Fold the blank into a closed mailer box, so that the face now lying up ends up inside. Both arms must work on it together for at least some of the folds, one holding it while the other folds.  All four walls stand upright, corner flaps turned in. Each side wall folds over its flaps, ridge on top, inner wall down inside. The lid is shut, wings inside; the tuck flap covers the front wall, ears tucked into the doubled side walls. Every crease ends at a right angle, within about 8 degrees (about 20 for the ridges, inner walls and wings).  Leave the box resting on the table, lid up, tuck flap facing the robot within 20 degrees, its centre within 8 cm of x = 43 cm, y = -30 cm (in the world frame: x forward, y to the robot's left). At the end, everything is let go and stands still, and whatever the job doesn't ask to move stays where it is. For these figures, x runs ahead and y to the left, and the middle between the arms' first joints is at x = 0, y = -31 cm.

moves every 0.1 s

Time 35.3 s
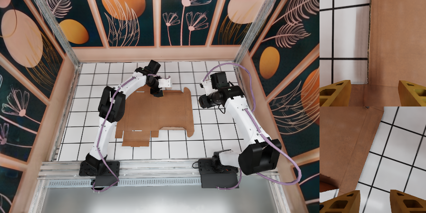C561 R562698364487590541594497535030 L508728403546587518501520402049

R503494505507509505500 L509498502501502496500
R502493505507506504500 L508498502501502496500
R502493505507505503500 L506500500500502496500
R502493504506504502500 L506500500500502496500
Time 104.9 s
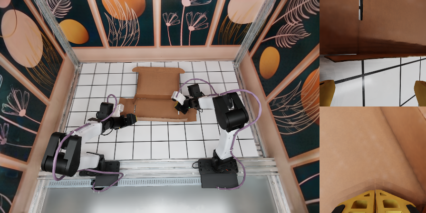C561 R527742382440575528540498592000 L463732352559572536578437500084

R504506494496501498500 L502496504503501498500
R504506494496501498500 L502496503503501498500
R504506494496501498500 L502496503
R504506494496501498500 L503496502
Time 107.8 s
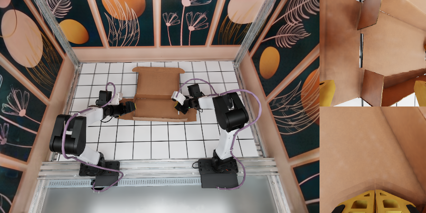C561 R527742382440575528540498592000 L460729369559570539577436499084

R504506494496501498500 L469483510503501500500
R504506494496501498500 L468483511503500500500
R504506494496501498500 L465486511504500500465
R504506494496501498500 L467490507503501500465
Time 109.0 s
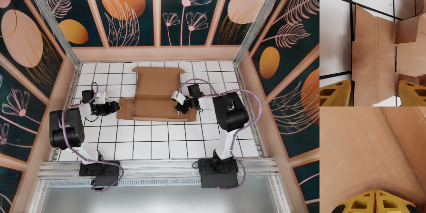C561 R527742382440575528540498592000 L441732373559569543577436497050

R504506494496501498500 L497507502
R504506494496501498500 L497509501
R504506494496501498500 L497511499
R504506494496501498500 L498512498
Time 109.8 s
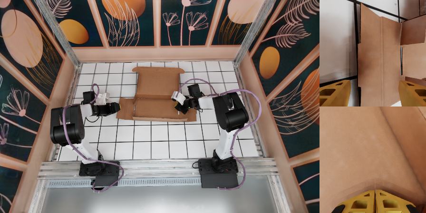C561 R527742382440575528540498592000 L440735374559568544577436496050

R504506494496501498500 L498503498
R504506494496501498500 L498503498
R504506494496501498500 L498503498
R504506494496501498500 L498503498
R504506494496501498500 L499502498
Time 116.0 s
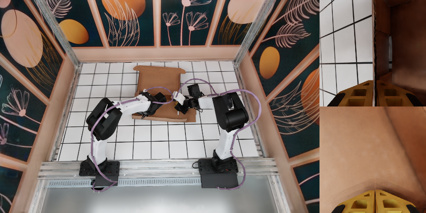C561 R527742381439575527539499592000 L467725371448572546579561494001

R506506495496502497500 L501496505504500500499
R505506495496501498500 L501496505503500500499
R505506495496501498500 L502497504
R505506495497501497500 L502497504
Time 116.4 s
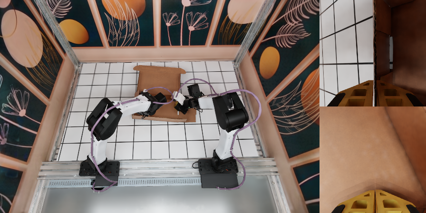C561 R527742381439575527539499592000 L467725371448571547579561494001

R506506495497502497500 L502498504
R506506495496502497500 L502498504
R506506495496501497500 L502498504
R505506495496501498500 L501498503
R505506495497501498500 L501499503
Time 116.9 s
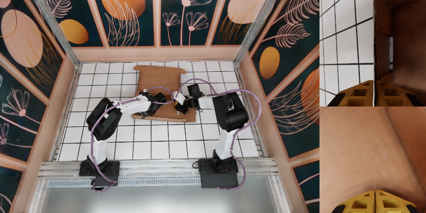C561 R527742382439575527539499592000 L467724371448571547578562494001

R506506495497502497500 L501499503
R506506495497502497500 L501500502
R506506495497502497500 L501500502
R506506495496501497500
R505506494496501498500
R505506494496501498500
R506506495496502497500
R506506495496502497500
R506507495496502497500
R506506495496502497500
R506506495496501497500
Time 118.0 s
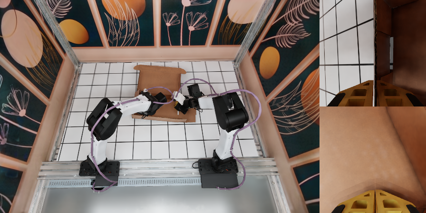C561 R527741382439575527539499592000 L467724372447570548578562494001

R506506494496501497500 L501501501501500498514
R506506494496501497500 L501501501501500498509
R506506495497502497500 L501501499500500499506
R506506495497502497500 L495504491494501502500
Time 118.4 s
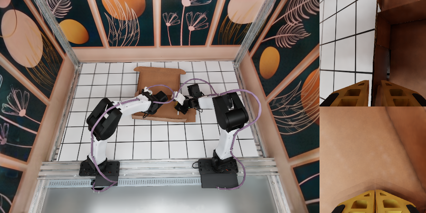C561 R527742381439575527539499592000 L469723375450569553581558500010

R505505495497501498500 L492505488492501504500
R505505495497501498500 L492505488492501504500
R505505495497501498500 L493505488492501504500
R505505495497501498500 L500509494493503496516
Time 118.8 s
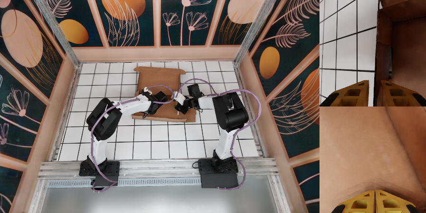C561 R527742381439575527539499592000 L468723374449569551580560499013

R505505495497501498500 L508513501493505487516
R505505495497501498500 L514511502495505480529
R505505495497501498500 L515504503497503475520
R505505495497501498500 L514493504499502470513
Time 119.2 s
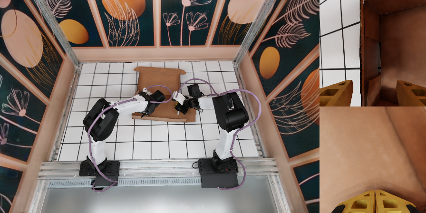C561 R527742381439575527539499592000 L470726373461579548588548493045

R505505495497501498500 L512487504499501467500
R505505495497501498500 L508480504499501465500
R505505495497501498500 L508475505499502463500
R505505495497501498500 L503477504499503468500
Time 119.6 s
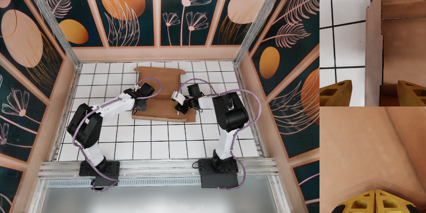C561 R527742381439575527539499592000 L469719374485588546598520495047

R505505495497501498500 L499481504499504473500
R505505495497501498500 L493491504500505482487
R505505495497501498500 L490499504500505488487
R505505495497501498500 L496500504502505492492
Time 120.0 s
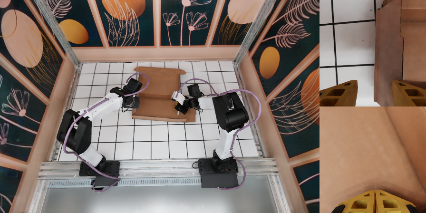C561 R527742381439575527539499592000 L463717373497590543600506495035

R505505495497501498500 L503498505503505493500
R505505495497501498500 L508495506504504493500
R505505495497501498500 L508494507505503493500
R505505495497501498500 L507494507505503494500
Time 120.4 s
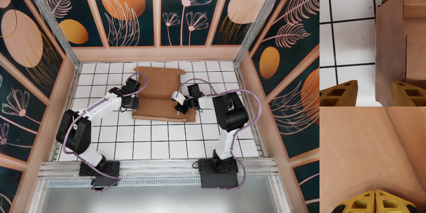C561 R527742381439575527539499592000 L463718373499591542600504493034

R505505495497501498500 L506494507505502494500
R505505495497501498500 L505494506504502495500
R505505495497501498500 L504496505503501497500
R505505495497501498500 L503498503
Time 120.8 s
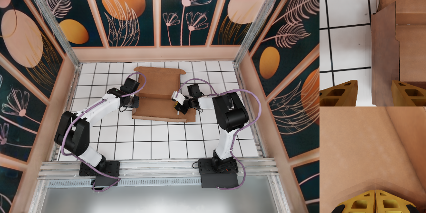C561 R527742381439575527539499592000 L464716375503589545600501492034

R505505495497501498500
R505505495497501498500
R505505495497501498500
R505505495497501498500
R505505495497501498500 L499508499
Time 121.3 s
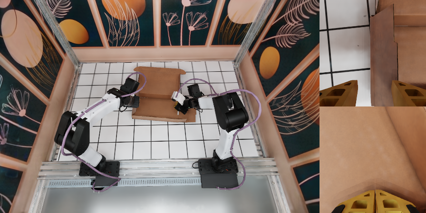C561 R527742381439575527539499592000 L465716375504589546600500492034

R505505495497501498500 L498515498
R505505495497501498500 L498520498502500500500
R505505495497501498500 L500520501504500499500
R505505495497501498500 L503515504507500499504
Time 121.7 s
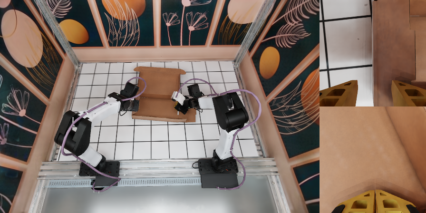C561 R527742381439575527539499592000 L463723373503589545600500492035

R505505495497501498500 L506510508509500499500
R505505495497501498500 L507508509510500499510
R505505495497501498500 L507508509510499500508
R505505495497501498500 L507509508511499500511
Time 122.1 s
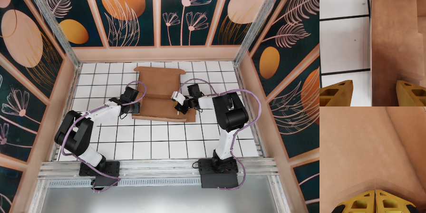C561 R527742381439575527539499592000 L464728373506586550600499491046

R505505495497501498500 L508510508511499501507
R505505495497501498500 L505511508511498501505
R505505495497501498500 L504512509510498501500
R505505495497501498500 L501513509510497501495
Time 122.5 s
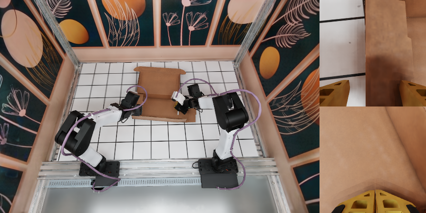C561 R527742381439575527539499592000 L465731374507582557599498490051

R505505495497501498500 L500515508509497501494
R505505495497501498500 L500512507507497502500
R505505495497501498500 L500511507507498502486
R505505495497501498500 L500509507508498501487
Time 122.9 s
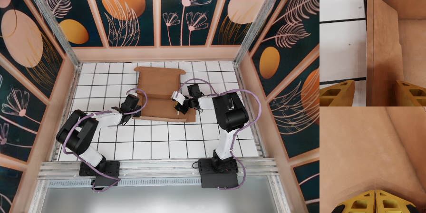C561 R527742381439575527539499592000 L465734374507578562600498491038

R505505495497501498500 L499509505506498502493
R505505495497501498500 L498509505506499503485
R505505495497501498500 L498507506507499503485
R505505495497501498500 L496507505508499503481
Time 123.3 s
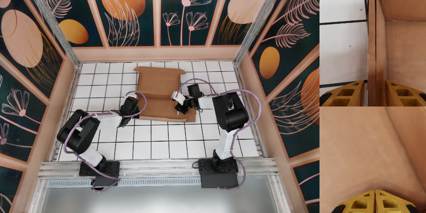C561 R527742381439575527539499592000 L465735375508575566600497491020

R505505495497501498500 L494506505508498503489
R505505495497501498500 L495504506506498503493
R505505495497501498500 L497503505504499502500
R505505495497501498500 L499503505503499502500
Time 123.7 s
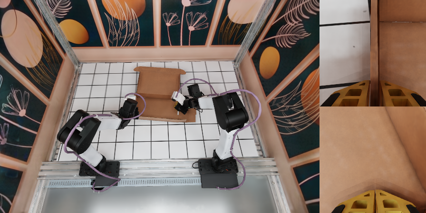C561 R527742381439575527539499592000 L463736375507572569600498491008

R505505495497501498500 L500503504502499502500
R505505495497501498500 L500503504
R505505495497501498500 L501503504
R505505495497501498500 L500503504
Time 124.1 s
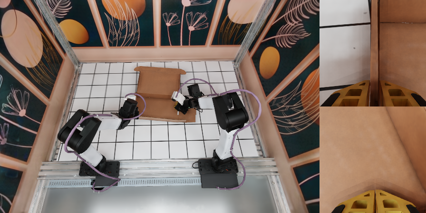C561 R527742381439575527539499592000 L463736376507571570600499491008

R505505495497501498500 L500503503
R505505495497501498500 L499503501
R505505495497501498500 L499503500
R505505495497501498500 L499503499
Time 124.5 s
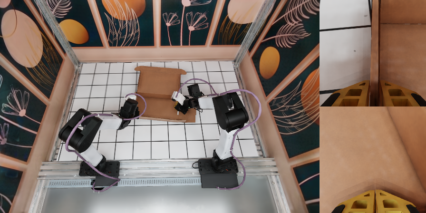C561 R527742381439575527539499592000 L463736376506570572600501491008

R505505495497501498500 L500503499
R505505495497501498500 L500503499
R505505495497501498500 L499503499
R505505495497501498500 L499503499
R505505495497501498500 L499503499
R505505495497501498500 L500503499
R503501497497501498500 L499503499
R501497499497501498500 L500503499
R501482499497501498500 L500503499
R501467499 L500503498
R500454501 L499503499
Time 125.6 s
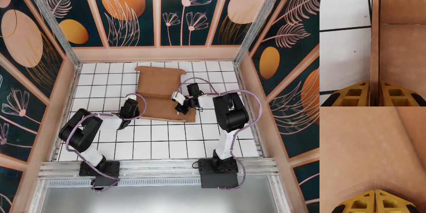C561 R528742378443580520540505592000 L463736377506569572600501492008

R499441506504501501500 L499503498
R494435517509501504500 L499503498
R490430527515501507500 L500503497
R499436529514508509500 L499503497
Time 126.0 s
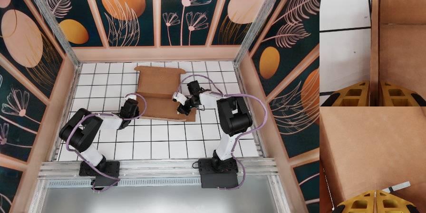C561 R531736373448585512541513590000 L463736377506569572600500492008

R509443526510516510500 L499503497
R521448524505526511500 L498503497
R529452523501533511500 L499503497
R530457522498537510500 L499503497
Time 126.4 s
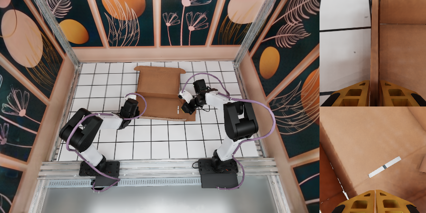C561 R539732371450586514560522577000 L463736377505569572600500493008

R526459523497538510500 L499503497
R522461524497538510500 L499503497
R520463524497539509500 L499502497
R517464526497539509500 L500502498
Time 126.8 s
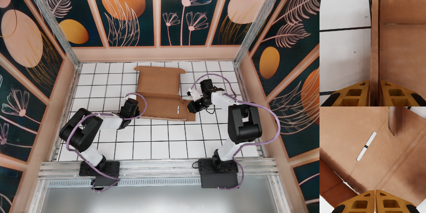C561 R547730369456588514582534546000 L463736377505570572600500493008

R514464527498540508500 L499502498
R510464530498540508500 L499502498
R507462533499541508500 L500502498
R502462545504534507500 L500502498
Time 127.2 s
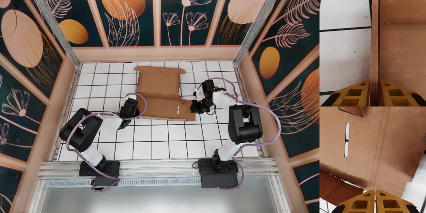C561 R551731366461592510592538507000 L463736377505570572600500493008

R499464557509527507500 L500502498
R493473579513518506500 L499502498
R489486593514512506500 L500502498
R485497585516508505500 L500501498
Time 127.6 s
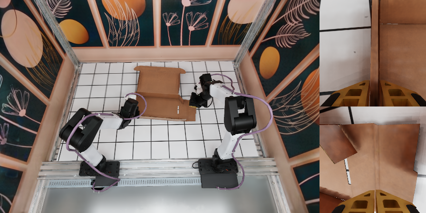C561 R550734379463593510592538489000 L463736377505570572600500493008

R481501569518505505500 L500502498
R480498553520504505500 L499501498
R477495550522503506500 L499501498
R482485549523503506500 L499502498
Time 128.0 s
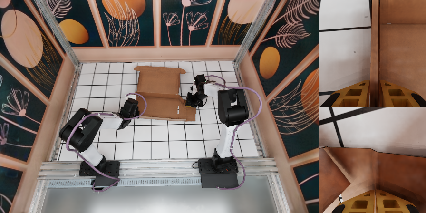C561 R546742383465593508592536487000 L463736377505570572600500493008

R488479546522503506500 L499502498
R490479543521503506500 L499501498
R490479542520503506500 L500501498
R491479541519502506500 L500501498
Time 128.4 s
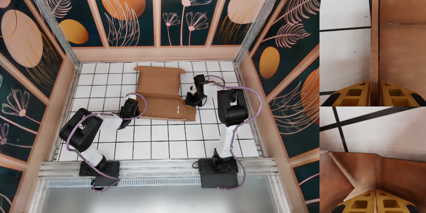C561 R546742384464593510592537486000 L463736377505570572600500493008

R491479541519502506500 L499501498
R491479541519502505500 L499501499
R492479540519502505500 L499501498
R493481535517501504500 L499501498
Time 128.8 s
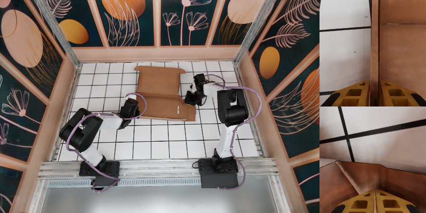C561 R545742387463592516591539487000 L463736377505570572600500493008

R494482529514500504500 L499501498
R495484524512500503500 L499501499
R496485519510500503500
R497487515507500502500
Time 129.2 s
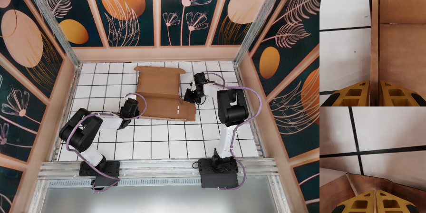C561 R544740392462590523590541490000 L463736377505570572600500493008

R498488510505500502500
R498490506503500501500
R499493503
R499494500
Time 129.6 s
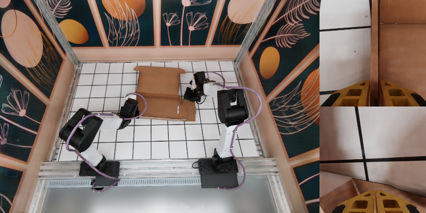C561 R544739394461589525590542491000 L463736377505570571600500493008

R499495500
R500496499
hold
hold
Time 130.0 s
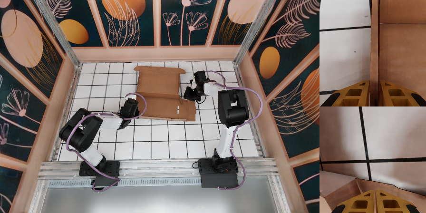C561 R544737394461588526590543491000 L463736377505570571600500493008

R500501498
R500501498
R500501498
R500501498
R500501498
R500501498
R500501498
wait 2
